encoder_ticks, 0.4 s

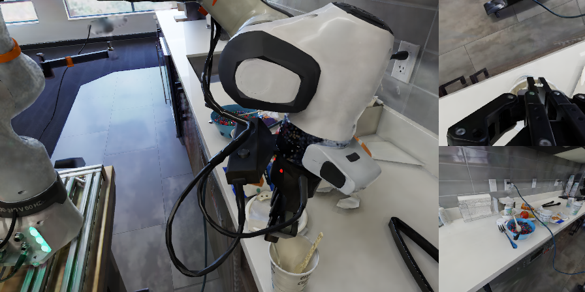R joints -17 12 -11 -124 0 124 -6, 440 -238 166, -21 5 -98, 38 92 -3, 8. Camera 300 -542 560, 16 82 -55, 97 -22 -5
1857,2185,1925,637,2051,3460,1981,8

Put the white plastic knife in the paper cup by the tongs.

1853,2191,1930,626,2072,3475,1962,0
